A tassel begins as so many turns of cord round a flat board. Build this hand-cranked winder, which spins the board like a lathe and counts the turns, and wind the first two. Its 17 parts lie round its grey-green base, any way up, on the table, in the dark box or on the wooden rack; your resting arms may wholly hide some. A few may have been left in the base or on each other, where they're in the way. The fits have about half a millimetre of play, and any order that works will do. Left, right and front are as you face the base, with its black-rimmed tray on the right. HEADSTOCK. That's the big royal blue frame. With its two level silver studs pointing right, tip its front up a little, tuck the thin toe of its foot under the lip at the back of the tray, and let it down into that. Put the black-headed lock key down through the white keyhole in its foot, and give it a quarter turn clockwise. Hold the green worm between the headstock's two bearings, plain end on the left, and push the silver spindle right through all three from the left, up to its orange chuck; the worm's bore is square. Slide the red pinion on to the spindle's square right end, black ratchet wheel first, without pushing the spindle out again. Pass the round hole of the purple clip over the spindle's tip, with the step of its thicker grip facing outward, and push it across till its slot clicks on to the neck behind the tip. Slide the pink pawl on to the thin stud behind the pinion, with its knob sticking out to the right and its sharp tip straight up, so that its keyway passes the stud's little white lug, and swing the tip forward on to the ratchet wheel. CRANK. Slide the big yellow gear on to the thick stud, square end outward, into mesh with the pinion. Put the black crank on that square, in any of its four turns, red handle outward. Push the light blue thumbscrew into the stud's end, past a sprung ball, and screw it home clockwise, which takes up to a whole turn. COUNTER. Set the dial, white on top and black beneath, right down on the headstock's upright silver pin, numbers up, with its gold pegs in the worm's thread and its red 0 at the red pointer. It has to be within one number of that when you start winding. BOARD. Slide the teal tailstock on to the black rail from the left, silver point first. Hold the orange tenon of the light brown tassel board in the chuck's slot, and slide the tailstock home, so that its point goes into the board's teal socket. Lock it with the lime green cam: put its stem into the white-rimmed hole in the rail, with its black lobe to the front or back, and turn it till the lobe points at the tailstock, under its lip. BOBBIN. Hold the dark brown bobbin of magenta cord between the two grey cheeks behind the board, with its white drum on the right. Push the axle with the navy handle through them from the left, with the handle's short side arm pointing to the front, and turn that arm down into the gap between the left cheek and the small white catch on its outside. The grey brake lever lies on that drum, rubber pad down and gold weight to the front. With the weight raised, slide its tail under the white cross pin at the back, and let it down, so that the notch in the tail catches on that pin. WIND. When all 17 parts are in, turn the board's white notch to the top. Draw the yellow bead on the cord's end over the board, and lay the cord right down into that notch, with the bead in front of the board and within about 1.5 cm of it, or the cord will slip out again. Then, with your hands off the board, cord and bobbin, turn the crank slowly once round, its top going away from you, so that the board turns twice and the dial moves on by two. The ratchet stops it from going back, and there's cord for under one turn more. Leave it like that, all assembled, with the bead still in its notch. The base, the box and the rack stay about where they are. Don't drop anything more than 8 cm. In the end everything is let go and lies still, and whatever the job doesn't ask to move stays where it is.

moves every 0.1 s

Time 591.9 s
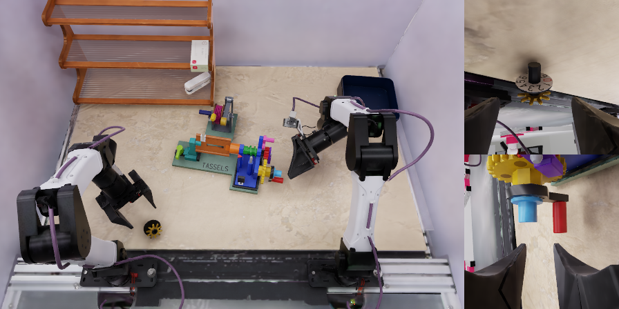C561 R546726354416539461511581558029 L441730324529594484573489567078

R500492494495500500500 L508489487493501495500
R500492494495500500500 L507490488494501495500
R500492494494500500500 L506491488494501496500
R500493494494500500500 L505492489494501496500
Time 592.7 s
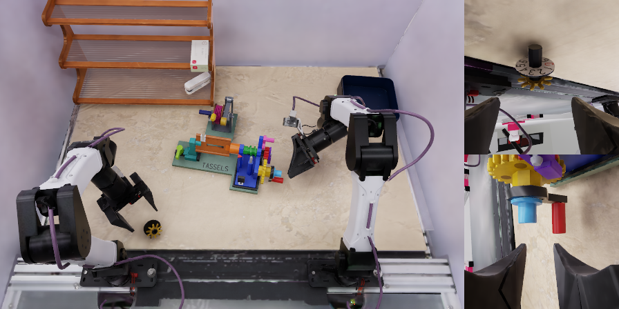C561 R545726354416539462511580559029 L443727321533592478574489567078

R500493492493500499500
R500493492493500499500
R501493492493500499500
R501493492493500499500
R501493492493500499500
R500493492493500500500 L505513502499503505500
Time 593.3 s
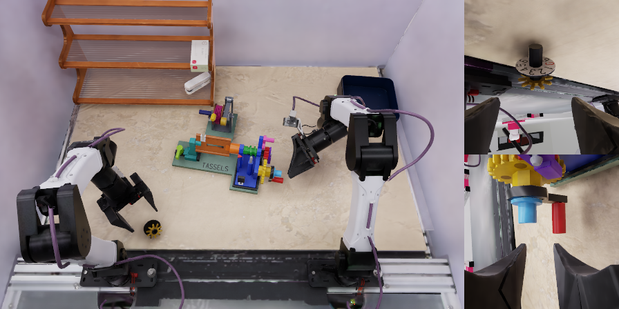C561 R545726354416539462511580558029 L443727321533592478574489566078

R500493492494500500500 L509522503498506508500
R501493492494500500500 L510527504498507509500
R501493492494500500500 L506529501499504509500
R500493492494500500500 L502526498500500507500
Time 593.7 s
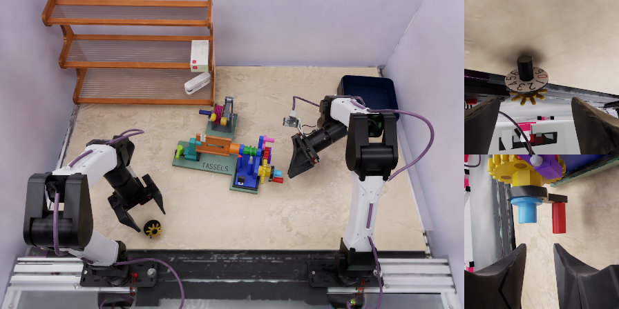C561 R545726354416539462511580558029 L447733321527592473580494559078

R500493492494500500500 L500524494500499506500
R500493492494500500500 L500521494499499505500
R500493492494500500500 L499518496500499504500
R500493492494500500500 L499516495499498504500
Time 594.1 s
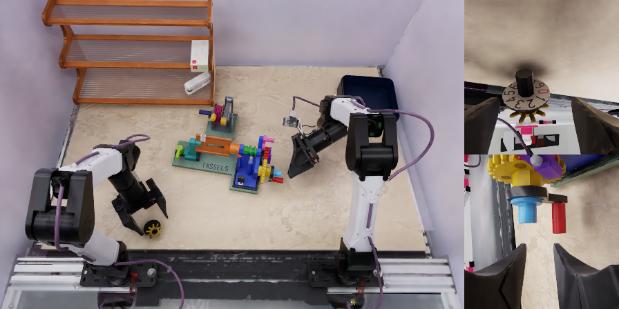C561 R545726354416539462511580558029 L448737320525593472581495558078

R500493492494500500500 L498514493499498504500
R500493492494500500500 L498513490498499504500
R500493492494500500500 L498513489497499503500
R500493492494500500500 L498511491497499503500
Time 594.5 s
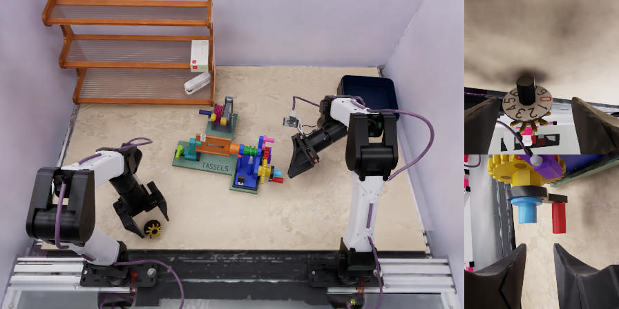C561 R545726354416539462511580558029 L448740319525592471581496558078

R500493492494500500500 L498509493498498503500
R500493492494500500500 L498507495499498503500
R500493492494500500500 L498506495499498503500
R500493492494500500500 L498505495499499503500
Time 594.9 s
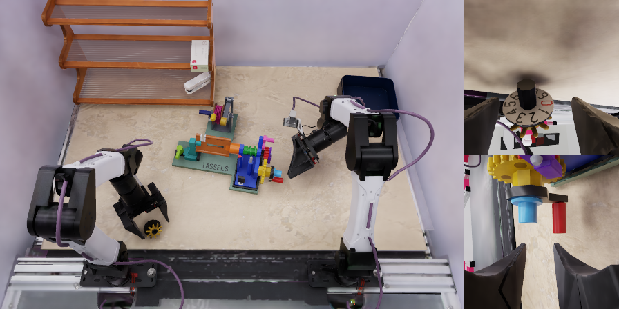C561 R545726354416539462511581558029 L448740319525592470581497558078

R500493493494500500500 L497505494499499503500
R500493493494500500500 L497504495499499503500
R500493493495500500500 L497503497
R500493493495500500500 L498501500
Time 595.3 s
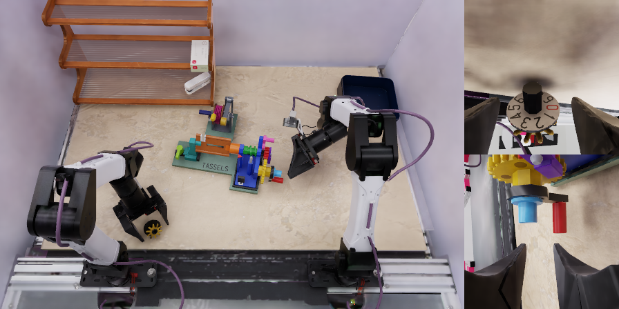C561 R545726354416539462511581558029 L448742317523592469581500559078

R500493493495500500500
R500493494495500500500
R500493494495500500500
R500493494495500500500
R500493494495500500500
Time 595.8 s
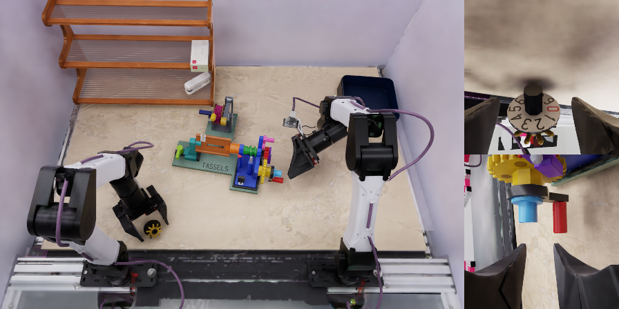C561 R545726354416539462511581558029 L447742317522592469581500559078

R500493494495500500500 L501499500501500500460
R501493494495500500500 L501499500501500500460
R500493494495500500500 L501499501501500500460
R500493494495500500500 L500500501500500500460
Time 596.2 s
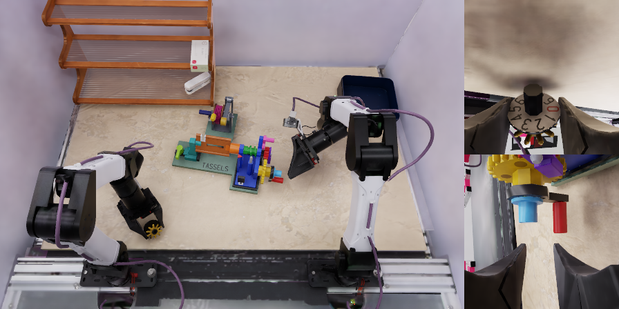C561 R545726354416539462511581558029 L448742317522593470581500559049

R500493494495500500500 L500500501500500500460
R500493494495500500500 L500500501500500500460
R500493494495500500500
R500493494495500500500
R500493494495500500500
R500493494495500500500
R500493494495500500500
R500493494495500500500
R500493494495500500500
R500493494495500500500
R500493494495500500500
R500493494495500500500
R500493494495500500500
R500493494495500500500
R500493494495500500500
R497490502505515493500 L514497508513510493490
R493487510514530487500 L527493516525520486490
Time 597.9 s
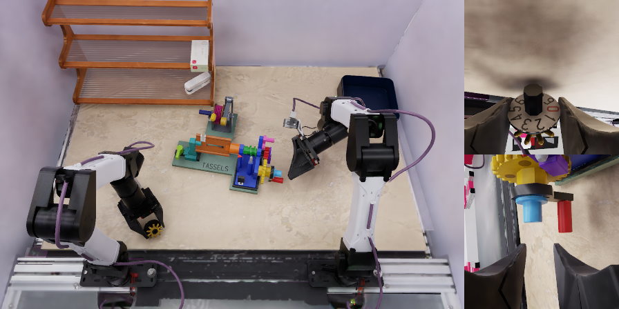C561 R545723350416539463516583553029 L449742318522593472582497557049

R492481510529538483500 L538489519535528482490
R491484528548539481500 L543486518539531479490
R477486521555528490500 L543485515538532479490
R464483503559519496500 L543486515538532480490
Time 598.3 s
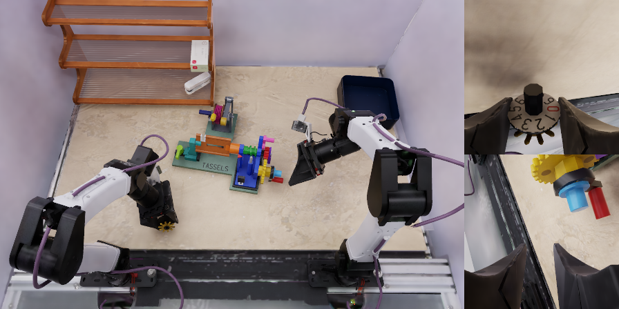C561 R543715343416553488538572558029 L460737322533594498592468524049

R448473495564501506500 L544485516538532480490
R435460495570485517500 L546483518540533479490
R430458501567475523500 L547481519541534478490
R428461506561469526500 L547479520543534478490
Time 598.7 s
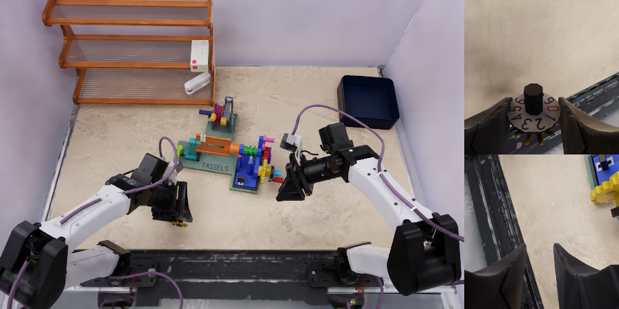C561 R531709331414552498526546585029 L472733325550585516586452483049

R430486505555472525500 L548476520544535478490
R436511506551479523500 L550473520546535477490
R454515514541489518500 L551470520547536476490
R463506520537494516500 L551467519548536476490
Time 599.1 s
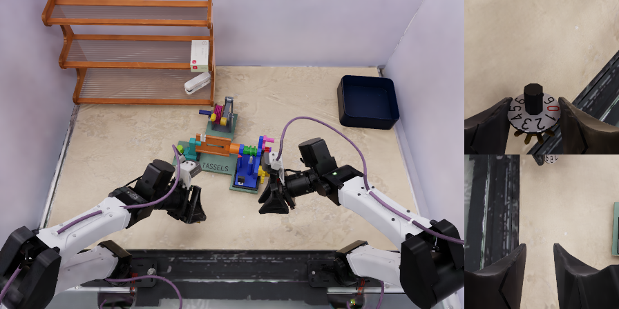C561 R520714324410543488501528596029 L483729327570568524566453442049

R468495526533497515500 L551464517549537475490
R474486532529501514500 L551463515550537475490
R479479538525504513500 L549466511549537476490
R482480535522504511500 L547466508549537476490
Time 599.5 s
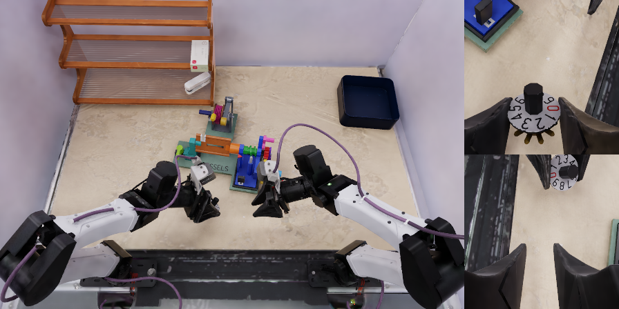C561 R517715323409539489496517598029 L496725331587546520536470411049

R484483531519504510500 L542474505542534479490
R485484529518504509500 L537482503535531482490
R486484527517503509500 L526484501526522486490
R486484525516502509500 L519481501520515488490
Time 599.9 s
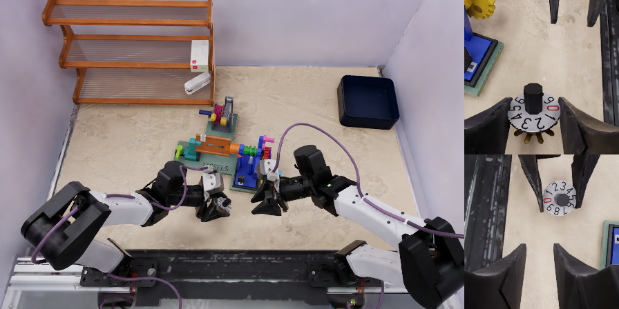C561 R516716326408539493498514599029 L503727331594535506512487401049

R487483523515501509500 L514473503517510488490
R488483520515500508500 L512475503514508490490
R489482517514500508500 L510479502511506492490
R490482515513500508500 L508482502509505493490
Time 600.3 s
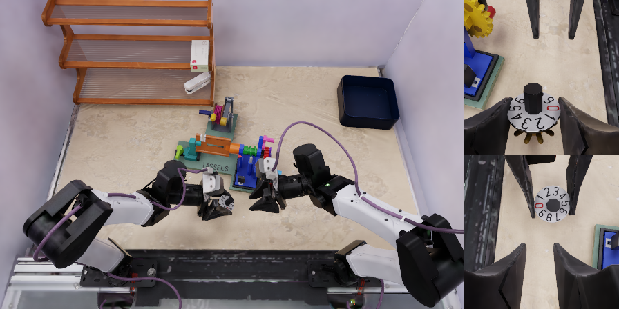C561 R515715328407538495499510599029 L505724331595530504506494400049

R492484513511500507500 L507484502508504494490
R494486511509500506500 L505488502506503495490
R495489508507500504500 L503492501503501497490
R497492506505499503500 L501496501
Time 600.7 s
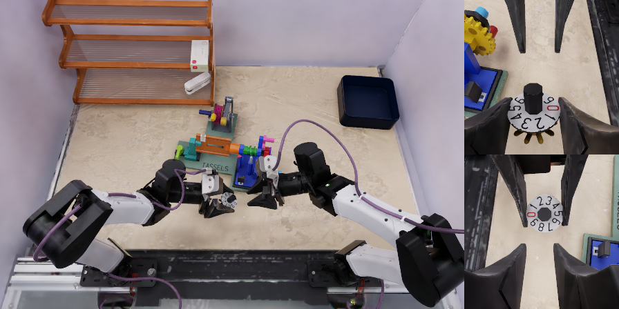C561 R514713330406534497499504600029 L506720331597524503503500400049

R498494504504500502500
R499496502
R500497501
hold
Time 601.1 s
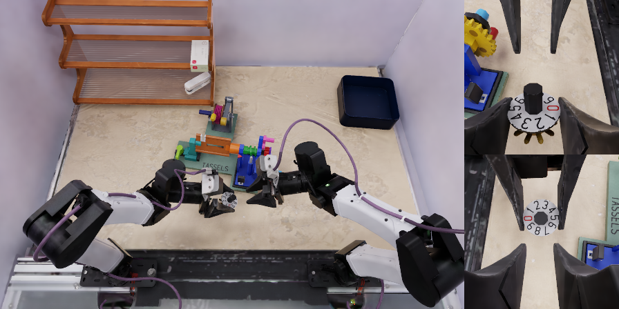C561 R513712331406533498499501600029 L506720331597524503503501400049

hold
hold
R491500502501499502500
R484501504502499504500
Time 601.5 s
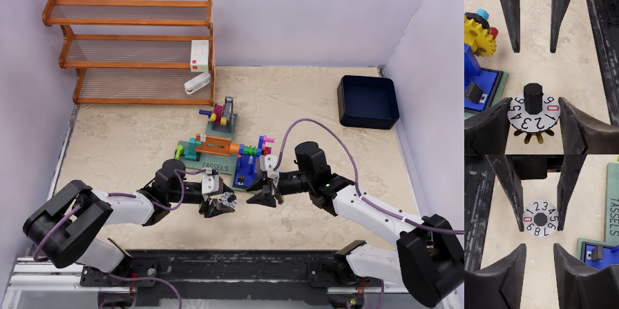C561 R512711331405532498498500600029 L506720331597524503503501400049

R479502506503499505500
R480506505501500503500
R483507504
R486506503
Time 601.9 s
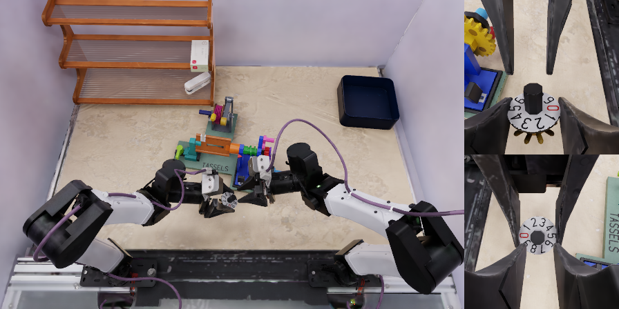C561 R507712332404529497496497600029 L506720331597524503503500400049

R490506502
R492507501
R493509500498501499500
R492511498497500498500
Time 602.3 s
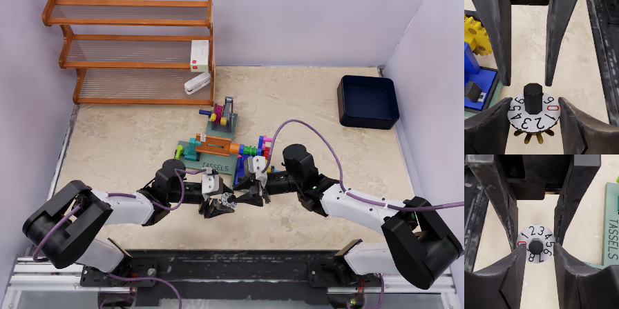C561 R504712332404528497496497600029 L506720331597525503503500400049

R492512497496500498500
R494510498497500498500
R496506500
R498505501
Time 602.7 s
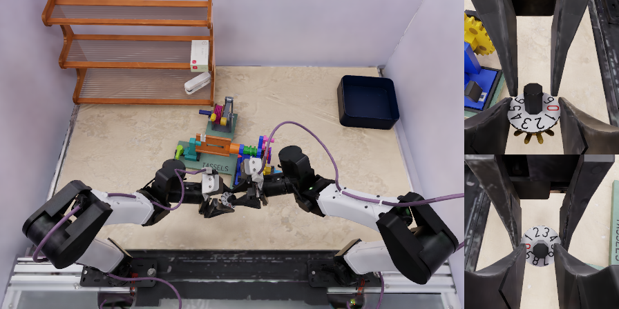C561 R503714331404529496495498600029 L506720331597525503503500400049

R498504501
R498504501
R498504501
R498504501
R499502501
